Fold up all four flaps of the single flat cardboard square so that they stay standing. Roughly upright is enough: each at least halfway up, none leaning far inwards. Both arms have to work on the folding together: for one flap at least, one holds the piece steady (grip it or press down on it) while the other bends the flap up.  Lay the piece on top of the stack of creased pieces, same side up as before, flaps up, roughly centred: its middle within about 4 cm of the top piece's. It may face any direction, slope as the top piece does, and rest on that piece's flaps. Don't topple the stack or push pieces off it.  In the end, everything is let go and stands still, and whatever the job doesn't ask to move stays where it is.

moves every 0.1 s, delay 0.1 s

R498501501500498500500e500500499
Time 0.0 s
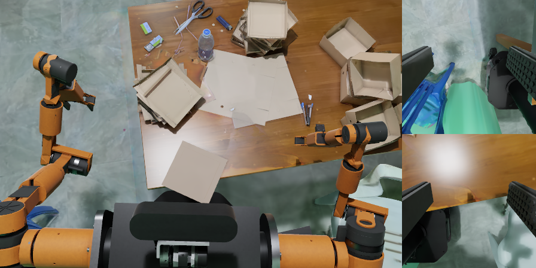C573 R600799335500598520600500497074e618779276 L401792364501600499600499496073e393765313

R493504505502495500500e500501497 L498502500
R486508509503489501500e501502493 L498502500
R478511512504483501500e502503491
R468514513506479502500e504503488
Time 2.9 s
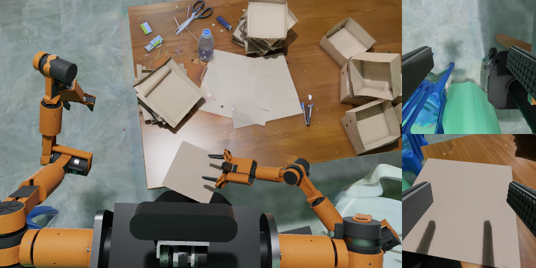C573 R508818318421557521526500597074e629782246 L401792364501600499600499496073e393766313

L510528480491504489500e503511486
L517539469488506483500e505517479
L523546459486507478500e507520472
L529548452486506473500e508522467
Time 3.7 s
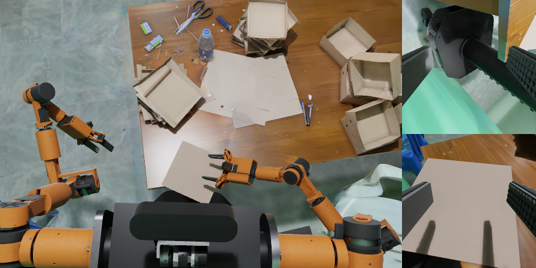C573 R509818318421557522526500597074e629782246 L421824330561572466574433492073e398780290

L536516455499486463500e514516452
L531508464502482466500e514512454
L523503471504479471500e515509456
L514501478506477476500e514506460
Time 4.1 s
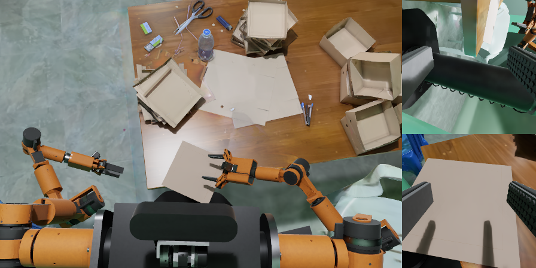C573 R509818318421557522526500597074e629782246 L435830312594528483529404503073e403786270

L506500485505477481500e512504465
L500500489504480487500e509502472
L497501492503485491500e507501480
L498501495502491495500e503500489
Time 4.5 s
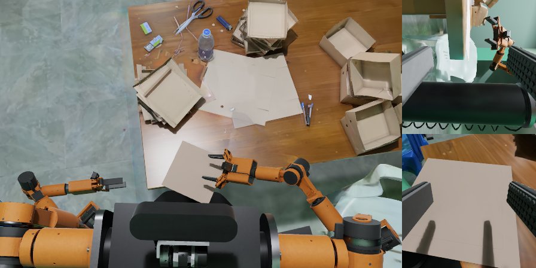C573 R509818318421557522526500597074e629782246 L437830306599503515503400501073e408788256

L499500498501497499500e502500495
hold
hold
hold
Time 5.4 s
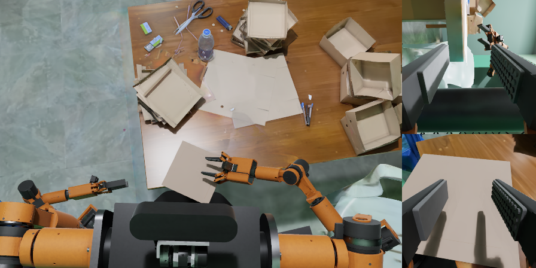C573 R509821319421557522527500596045e628782246 L437831305598500520500400499038e408788254

R496508502 L501503499
R496508502 L501503499
R495511502 L501503499
R495512502 L501504499
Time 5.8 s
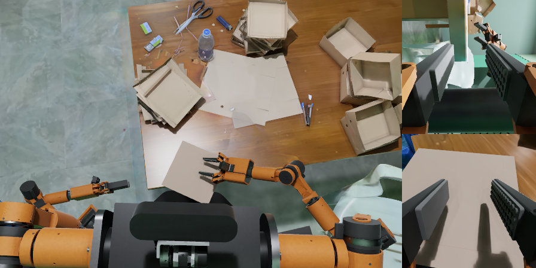C573 R507826320421558522527500596045e626783246 L438832305598500521500400499034e408788253

R495511503 L501504499
R496507502 L501503500
R498508500 L504501501
R499512500 L506500501
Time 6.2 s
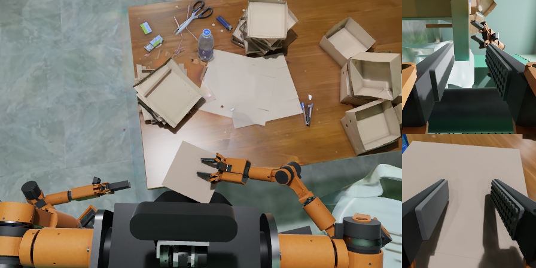C573 R505830321421558522527500596045e624784247 L438833305598500521500400499034e408788253

R500508500 L504500501
L504500501
L505500501
R494501499 L505500501e500500495
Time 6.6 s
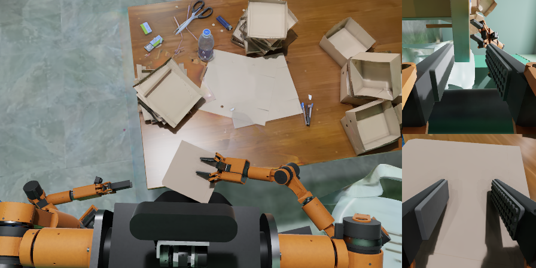C573 R504831322421557522527500596046e623784247 L440833305598500520500400498034e409788253

R488501498 L504500501e499500495
R486501498 L503501500
R486501498 L504500501
R486501497 L504500501
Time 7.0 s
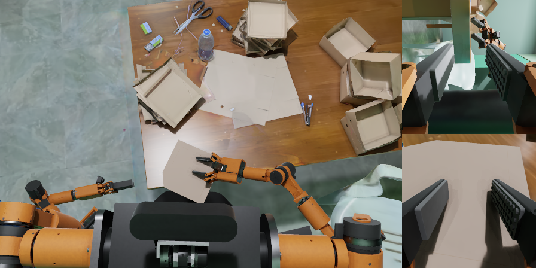C573 R500831322421557523527499596046e620785247 L442833305598500520500400498034e410788252

R486501497 L504500501
R489501498 L503500501
R489501498 L503500501
R487501498 L503500500
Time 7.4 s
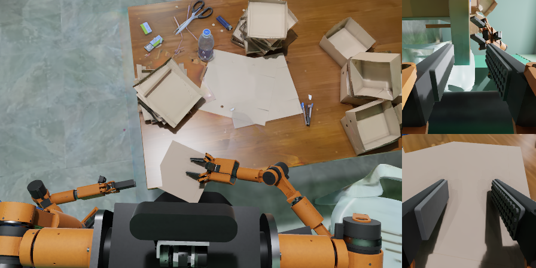C573 R494831321421557523527499596046e616787248 L443833306598500520500400498034e411788252

R487501497 L504500500
R487501497 L504500501
R487502498 L504500501e498500495
R487501498 L503501501e498500494
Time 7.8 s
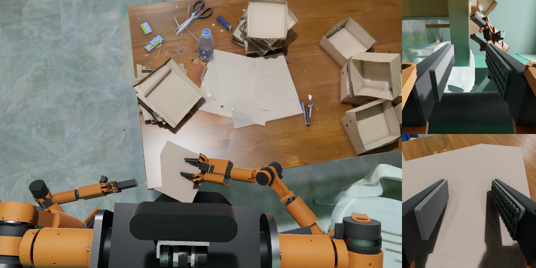C573 R489831321421557523527499596046e611788249 L445833306598500520500400498034e412788252

R488500498 L503501500
R493500498
R495501498 L501500500
R493501498 L502500501
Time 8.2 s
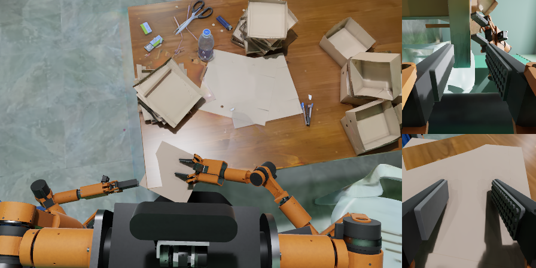C573 R484831320421557523527499596046e607789249 L446833306598500520500400499034e412788250

R492500499 L502500501
R493501499 L502500500
R494501499 L502500500
R494500499 Le496500495
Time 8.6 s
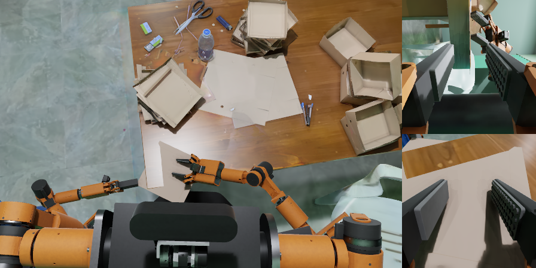C573 R481831320421557523527499596046e605789250 L447833307598500520500400498034e412788250

R495501498 L501500500e496501494
R496502498 L502500500
R496501499
R496501499 L501500500
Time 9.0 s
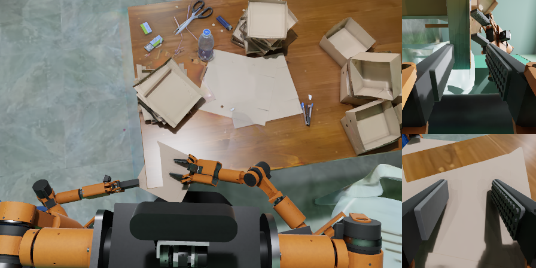C573 R479831320421557523527499596046e603789250 L448833306598500520500400499034e412788249

R497501499
R497501499 L501500501
R497501499
R498501499 Le495501494
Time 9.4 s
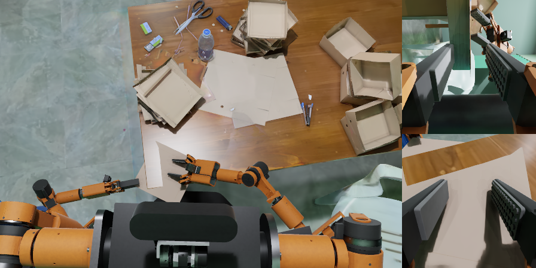C573 R478831320421557523527499596046e602790250 L448833307598500520500400498034e412788249

R498501499 Le494501493
R498501499 L501500499
R498501499
R498501499
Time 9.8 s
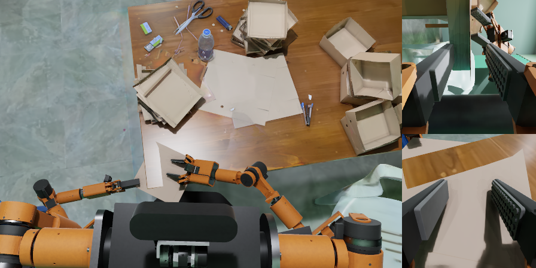C573 R477831320421557523527499596046e601790250 L448833307598500520500400499034e411788247

R498501499
R498501499 L501500500
R498501499
R498501499 L501500501e495500495
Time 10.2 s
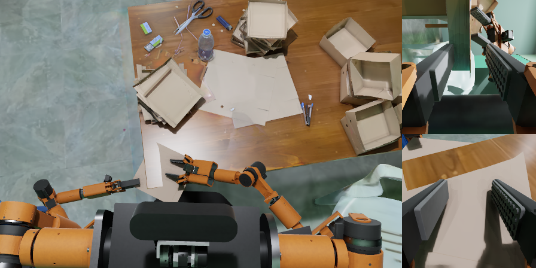C573 R476831319421557523527499596046e600790250 L448833307598500520500400499034e411788247

R498501499 Le494500494
hold
hold
hold
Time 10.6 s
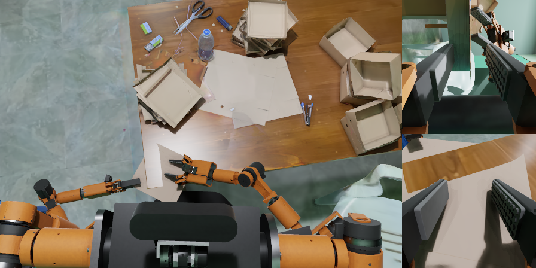C573 R475831319421557523527499596046e599790250 L449833307598500520500400499034e410788246

hold
hold
hold
hold
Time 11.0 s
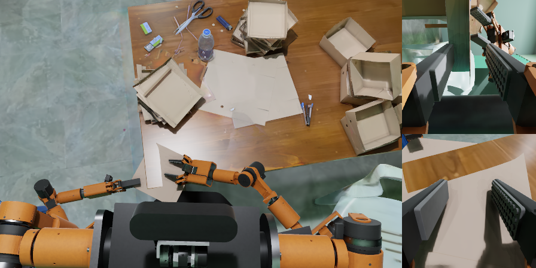C573 R475831319421557523527499596046e599790250 L449833307598500520500400499034e410788246

L499500501
L498500502
L499500501500500500466
L499500500500500500466
L500500500500500500478
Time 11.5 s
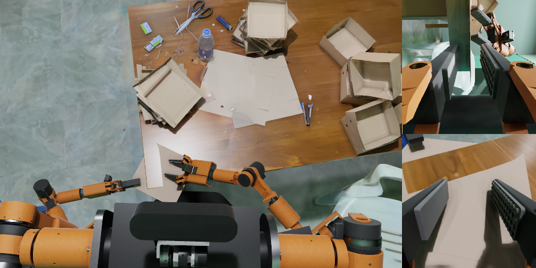C573 R475831319421557523527499596046e599790250 L448833307598500520500400499013e410788246

hold
hold
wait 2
R502494500 L500499500
R504489499
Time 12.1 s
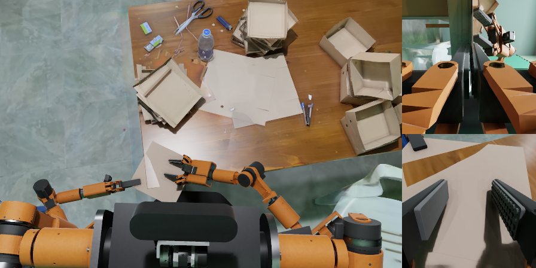C573 R474831319421557522527499596046e599790250 L448834307598500521500400499002e410788246

R505487500 L500499500
R509492501500497500500 L498499501500502500499
R512498500500494500500 L496498502500504500499e486501504
R514499501500493500500 L495499502500505500499e484501506
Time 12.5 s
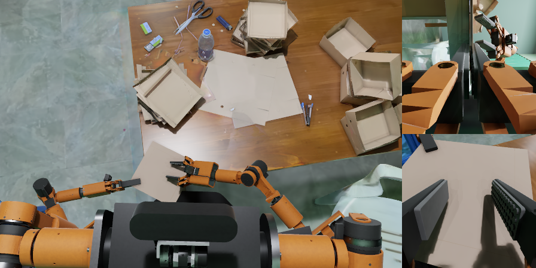C573 R477828317420557519523500597046e602789251 L448833307598500518500400498002e408788247

R514498502500493500500 L494500502500504500499
R513499501500494500500 L495499502499504500499
R513499501500494501500 L495499502500505500499
R514499501500493501500 L495499502500505500499
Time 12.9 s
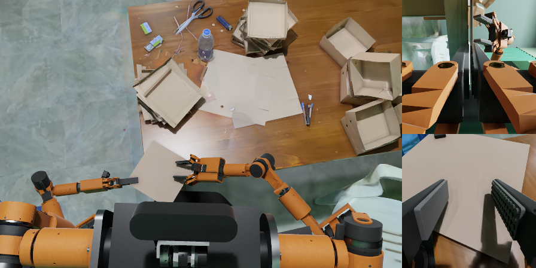C573 R483828317419557510512500599046e608788257 L446833308599500512500400499002e403789250

R514498501500493500500 L495499502500504500499
R513498501500493500500 L495499502500504500499
R513499501500493500500 L495499503500505500499
R513499501500494500500 L495499502500505500499
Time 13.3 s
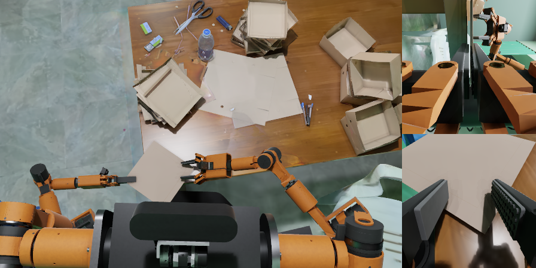C573 R489828316418557501501500600046e613786262 L444832309600499505499400499002e399788255

R512499501500494500500 L495499502500504500499
R508499501500496500500 L497500501
R506498501500497500500 L498498501500502500499
R508498501500496501500 L497497501500503500499
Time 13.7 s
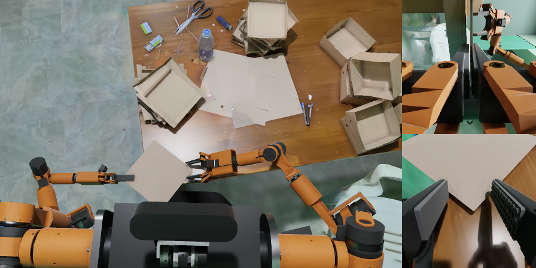C573 R493828316418557494493500600046e616784266 L442832310600499500499400499002e395788260

R505499502 L498498501
R502500501 L499496501
R502499501501499500500 L499494500
R501499501 L499495500
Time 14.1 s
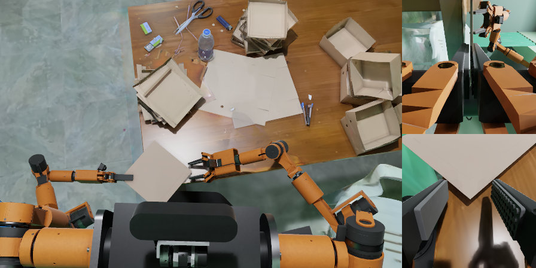C573 R496828315418557491489500599046e617784267 L441831310600499498499400498002e394788261

L500495500
L500494500
R500498501 L500494500
L500495500
